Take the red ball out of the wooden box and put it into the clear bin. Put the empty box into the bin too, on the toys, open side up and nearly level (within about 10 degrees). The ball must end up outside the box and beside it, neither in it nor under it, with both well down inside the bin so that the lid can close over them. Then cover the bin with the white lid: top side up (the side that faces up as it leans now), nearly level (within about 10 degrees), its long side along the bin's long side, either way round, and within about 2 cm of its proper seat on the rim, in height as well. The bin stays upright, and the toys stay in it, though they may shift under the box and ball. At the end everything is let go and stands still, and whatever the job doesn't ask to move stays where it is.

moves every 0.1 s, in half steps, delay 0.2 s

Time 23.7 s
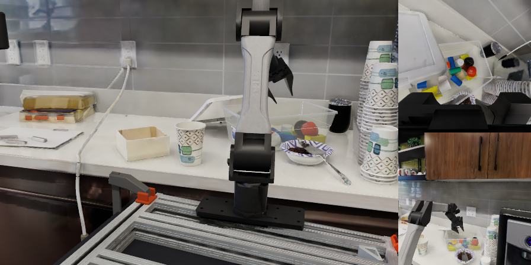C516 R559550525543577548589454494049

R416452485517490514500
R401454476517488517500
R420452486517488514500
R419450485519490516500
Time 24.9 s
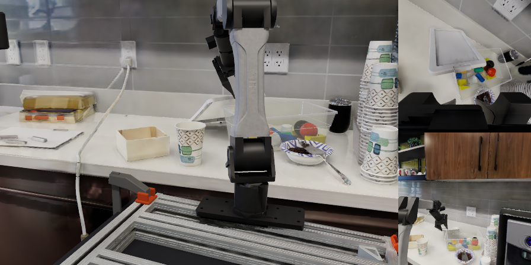C516 R526545516524577559594466506049

R417468473513490518500
R404470471514488520500
R419468479513490518500
R421468481514492520500
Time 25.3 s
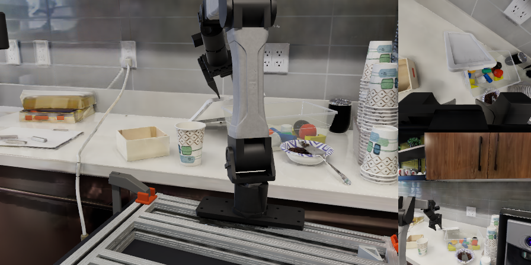C516 R514544513517578561595470512049

R417472479514492520500
R404474474513488521500
R422472480513490518500
R423474481511492519500
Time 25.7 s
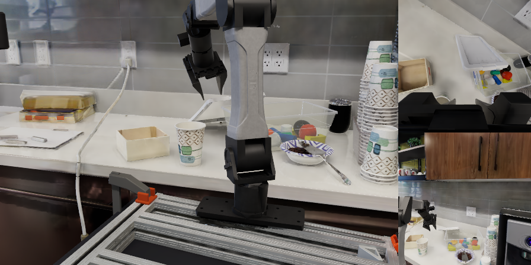C516 R502545510510577563595474516049

R418478481513492521500
R404482477513488521500
R424478478511490519500
R427480478511492519500
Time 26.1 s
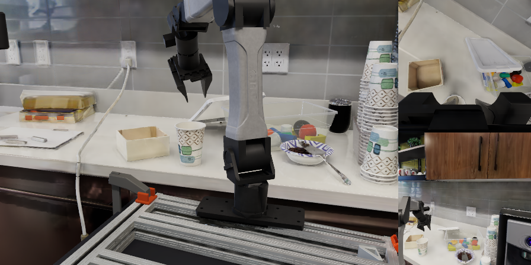C516 R491547508502576565595479521049

R421482481511490519500
R408488478510488521500
R426484481508490519500
R428492483506492519500
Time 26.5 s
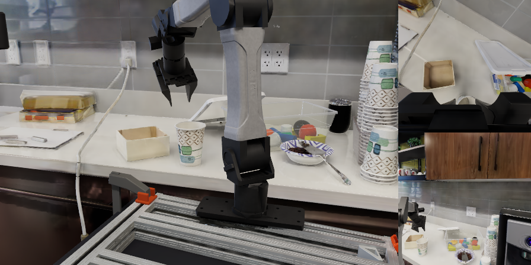C516 R479549506495574567595483527049

R422502482506492519500
R407510480506488519500
R427514478502490514500
R431520480499490514500
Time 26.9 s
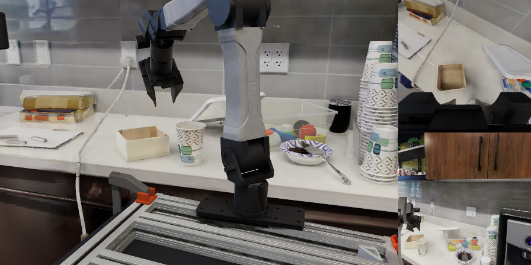C516 R470549505488571570595487530049

R423522484500490516500
R408524481501488517500
R425520477498490513500
R435530485498490513500
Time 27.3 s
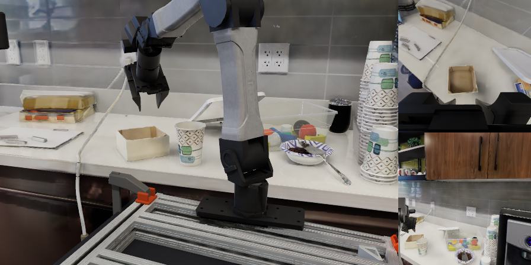C516 R459553503480568570593491534049

R436532499500492513500
R436540499500490513500
R447534490495490510500
R459528492495492510500
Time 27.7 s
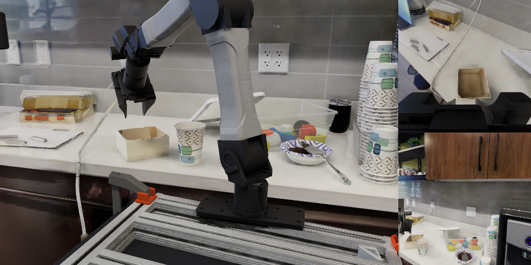C516 R450558504475566571592494538049

R464520501498494510500
R467518504499494508500
R472520501498494507500
R474514501499494508500
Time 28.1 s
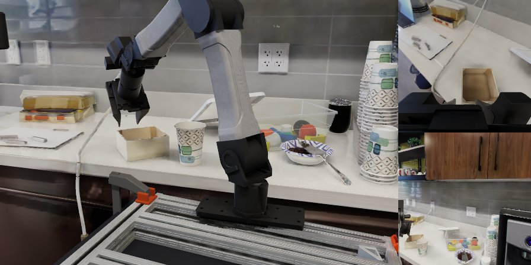C516 R445565505472567569591496540049

R476508499499496508500
R479508497498496507500
R480510498497496505500
R479510500498496507500
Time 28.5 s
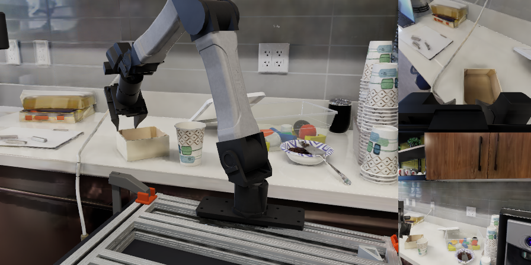C516 R444568506471566569591497541049

R477504501499496508500
R477496498499496508500
R480492496498496507500
R482490494498496507500
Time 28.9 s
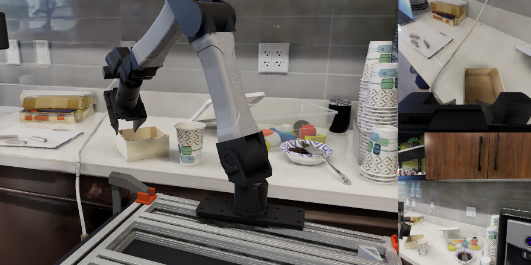C516 R443571507471566569591497541049

R482490494499496508500
R480490496499496508500
R483490496500496506500
R489490499
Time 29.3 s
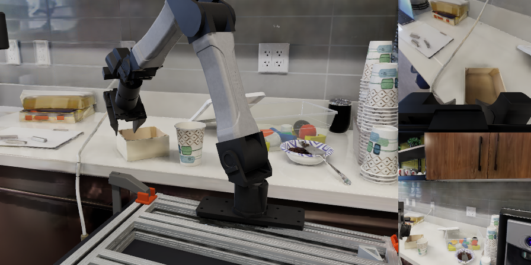C516 R443571507470567568591498542049

R493490501
R493488501
R494490502
R494490502
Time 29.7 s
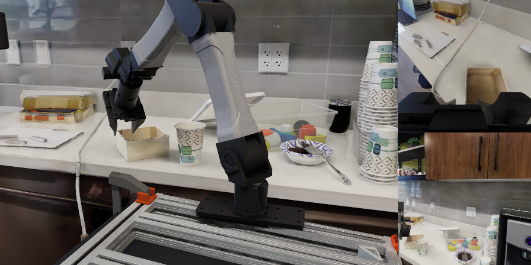C516 R442571506469567567590499543049

R494490502
R494490502
R495490504
R498490504
R498492504
R500494503
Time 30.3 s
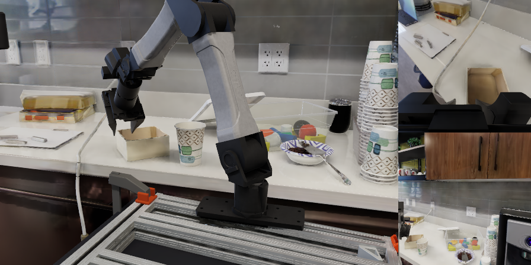C516 R441570506468567568590499543049

R500494503
R501496502
hold
hold
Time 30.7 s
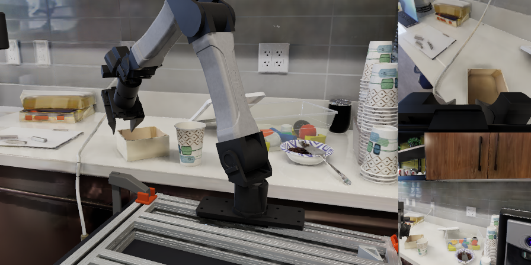C516 R441570506468566568590500543049

R492506525504502502500
R483512551507504505500
R478536558505504503500
R488568547
R506588526494502492500
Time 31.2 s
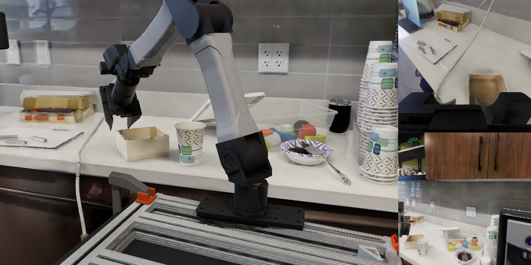C516 R436568512465561571590502543049

R514586514491502492500
R514558507494500492460
R511536504496500495460
R510526505497500497466
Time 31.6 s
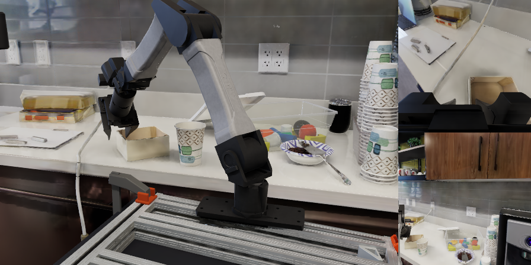C516 R436577514467563570591501542042

R510524505497500497487
R511526504
R511526504
R511524504
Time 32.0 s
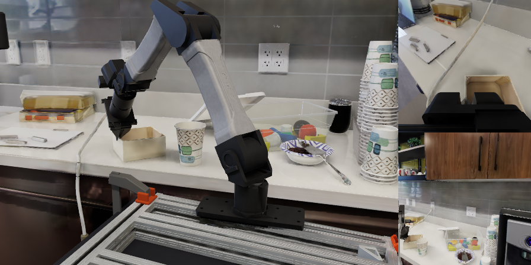C516 R436578515467563570591501542002

R507496505500500500498
R504470505505500503498
R504440502
R504410499
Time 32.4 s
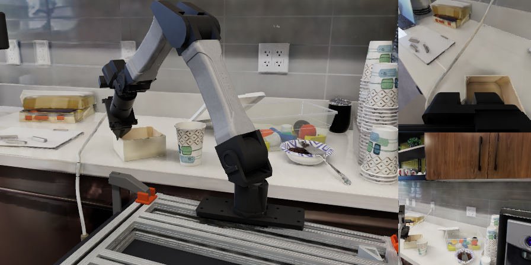C516 R436578516467563570591500542002

R498364491505500503498
R487320490509498508498
R477328504517498514498
R473356512524500519498
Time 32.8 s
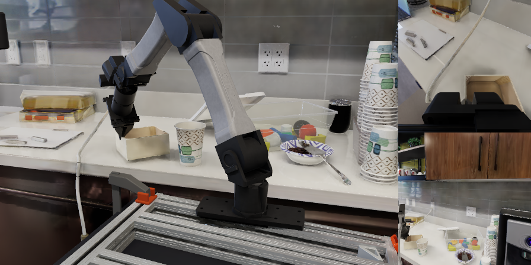C516 R439574512472571564590498543002

R501374502515502511498
R528380492507502502498
R554362493508504504498
R538360507518502511498
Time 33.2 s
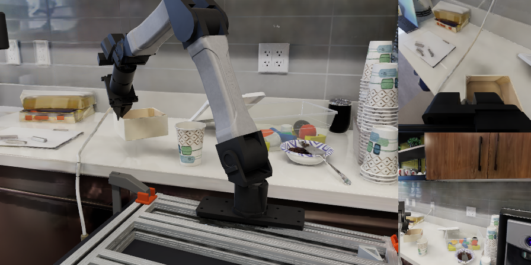C516 R439562512471570565590498543002

R556352510520504512498
R565374502516502507498
R577392492512500505498
R581402494514500504498
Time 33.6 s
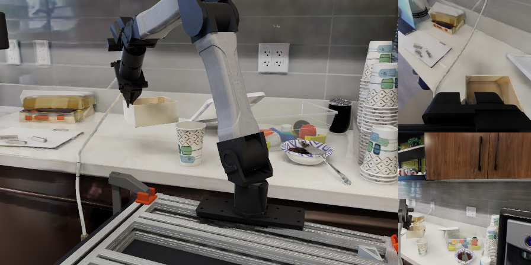C516 R448550513472569567592498540002

R558424488511498504498
R560442481508496501498
R567456477504496499498
R584456476
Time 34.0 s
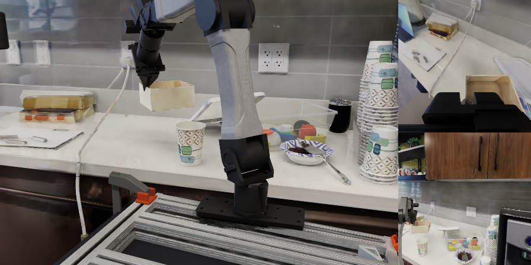C516 R459539515472565570593499538002

R565452481507498499498
R563448481510498499498
R567452480508496501498
R581456478507496499498
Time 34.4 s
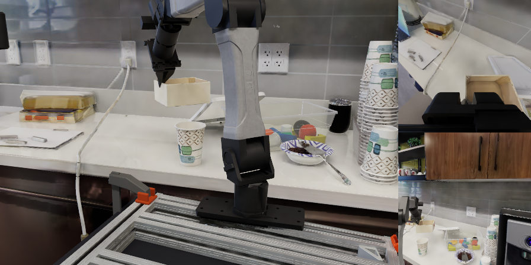C516 R470536515474566570593498536002

R567462483507498499498
R564462482507496499498
R565466481506496498498
R579466482506496498498
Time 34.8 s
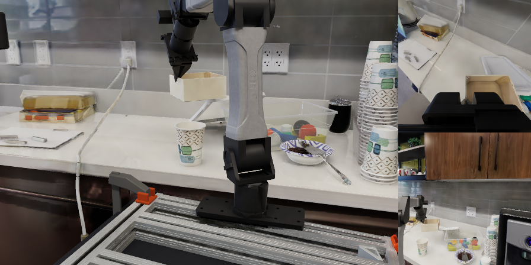C516 R481534516475566571594498535002

R562468484507496499498
R561470485509496498498
R561474485507494499498
R576476488507494499498
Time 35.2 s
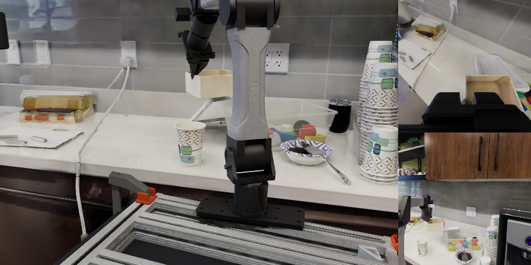C516 R494532517476566572594497533002

R559474486506496498498
R555474487507494496498
R558474490509494498498
R568472497510494499498
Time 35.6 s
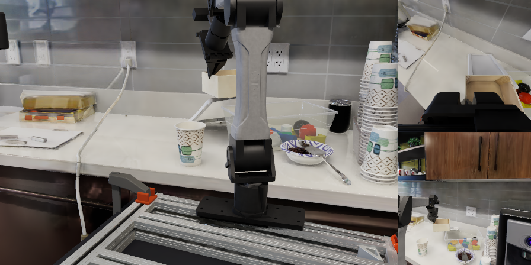C516 R506532518478566571595497532002

R554472496509496498498
R551472498509494498498
R555472506510494497498
R569472513510494497498
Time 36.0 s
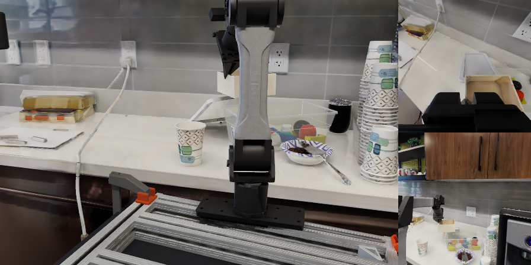C516 R517532519478566572595498531002

R556474510509496495498
R553474510509494495498
R554472511510494497498
R570470517510494497498
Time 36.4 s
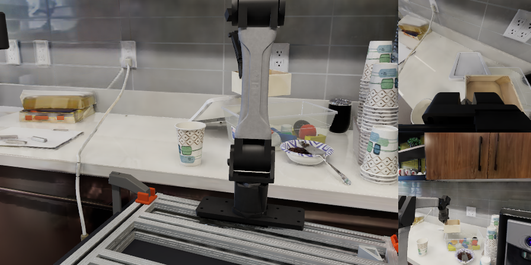C516 R529533520479566572595497530002

R554472511509496495498
R553474513509494495498
R556472513509494495498
R572470517510494497498
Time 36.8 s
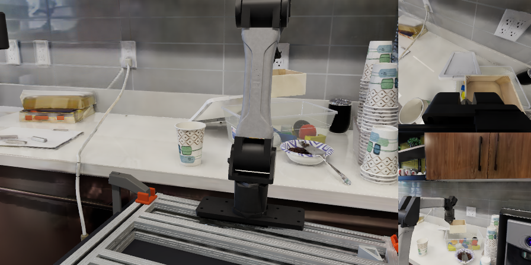C516 R541533522479565573596497529002

R554472511509496495498
R551476520509496495498
R550476528509494495498
R559478539510494494498
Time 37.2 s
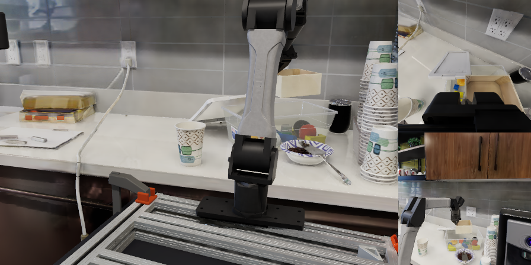C516 R552533524480565574596497528002

R553490552509496495498
R534498565508496494498
R514502578506494495498
R502494551505496496498
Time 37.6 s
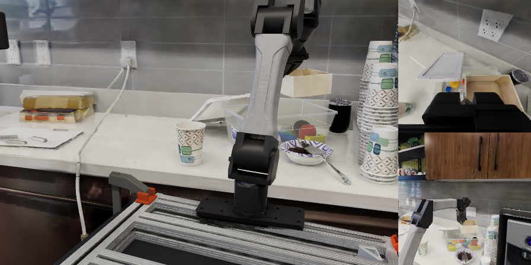C516 R562534532481564575596496528002

R490512537505496493498
R484522527504496492498
R482532526502498490498
R484542509493498495498
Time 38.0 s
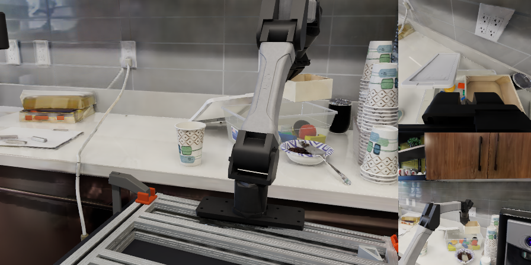C516 R565538541481561577595493529002

R486552499490500495498
R490548498493500495498
R489540496495500494498
R487532498495500494498
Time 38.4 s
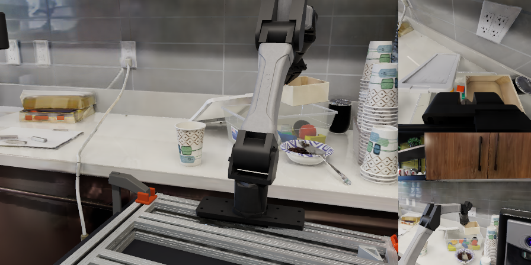C516 R565545543481563575595493529002

R486526499496500493498
R486522499496500493498
R486524496495500494498
R486520496496498493498
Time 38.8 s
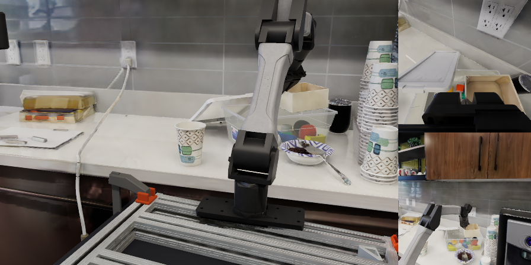C516 R564549543482564575595493529002

R487520498496498493498
R489518496498498494498
R487512498498500494498
R489510496
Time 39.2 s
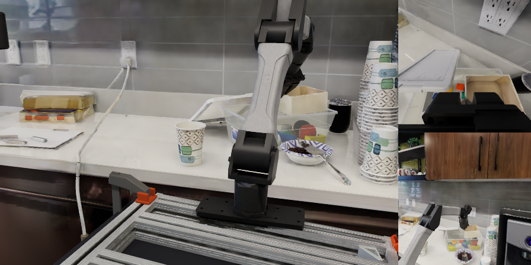C516 R564551543482564574595492529002

R489506496
R487504498
R487504498
R489500496
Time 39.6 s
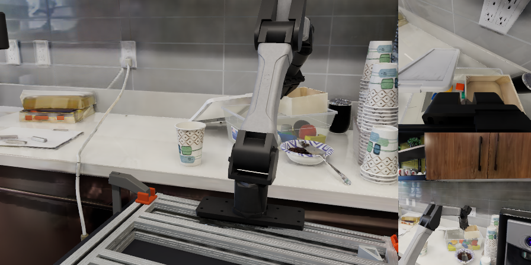C516 R564552543483565574595492529002

R495494497
R500488497
R504484499
R502482499
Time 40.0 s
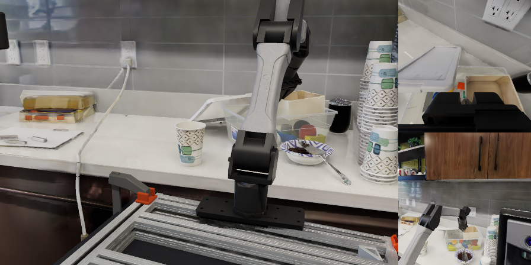C516 R562555543483567572595492530002

R500482500
R500482500
R500482500
R500482500
R500484500
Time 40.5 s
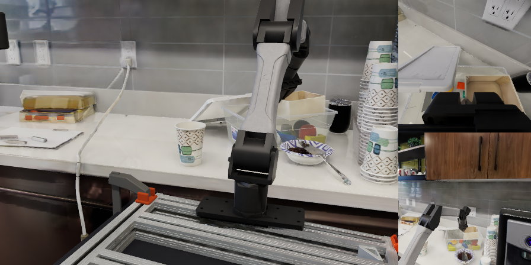C516 R562555543484567572595491530002

R500490500
hold
hold
hold
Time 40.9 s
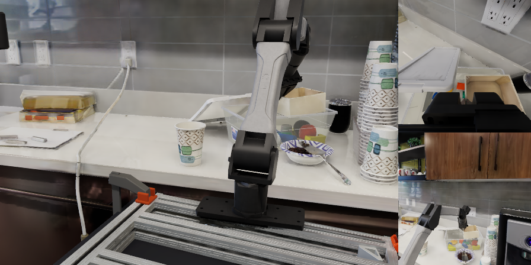C516 R562553543484566573595490530002

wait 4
R486528499496498495498
R472554495495498491498
R467562492492498491498
R456562485488498489498
R457548489492500488498
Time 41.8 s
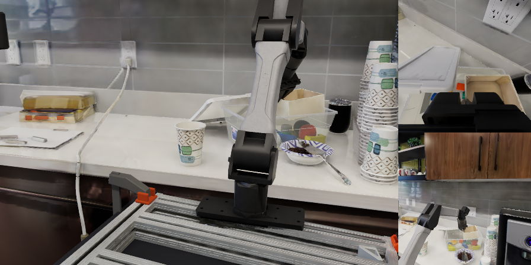C516 R559558543485567573594488531002

R453534485495502488498
R449522480495504491498
R456512479494504500498
R469508482496506508498
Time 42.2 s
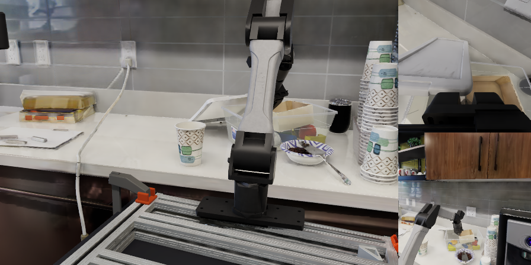C516 R551566541486570570593485534002

R494530481494508518498
R510550478491510523498
R516554481491510523498
R514548483494508526498
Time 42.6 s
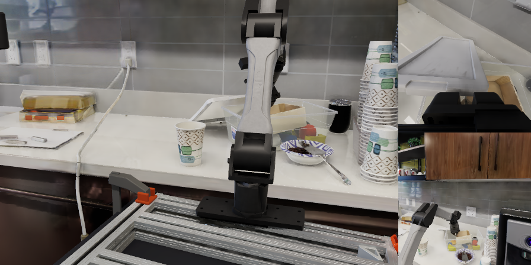C516 R547567539485571569594488533002

R506548482492504531498
R492516494499500524498
R487484506506498516498
R484486506505498512498
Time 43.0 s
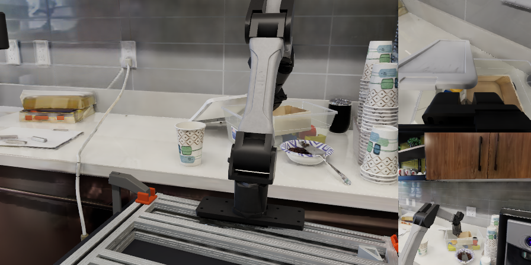C516 R551566538482568571595494530002

R487490506504498507498
R490490506504498507498
R494490505502500506498
R494490505
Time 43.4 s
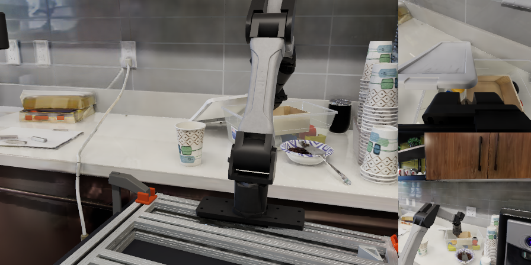C516 R550566538479567572595498530002

R494492505
R497492505
R497492505
R498492504
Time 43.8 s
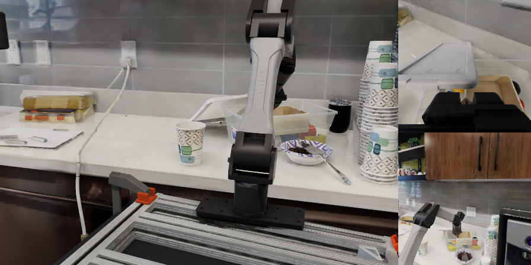C516 R549565538478566572595499530002

R501492504
R501492504
R501494504
R501494504
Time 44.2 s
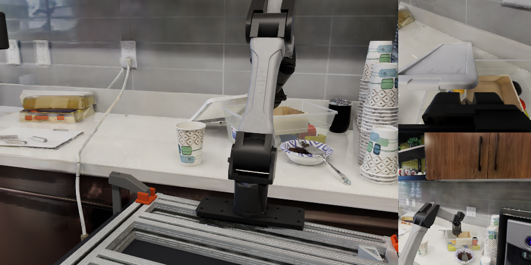C516 R549565538477566572595500530002

R503494503
R503496503
hold
hold
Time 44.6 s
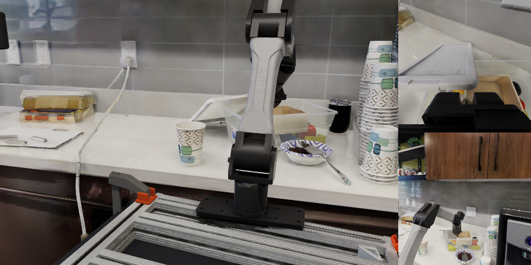C516 R549565539478565572595500530002

hold
R506500500500502497498
R510502499499504496498
R512504498498504494498
R512504498498504494498
R512504498498504494522
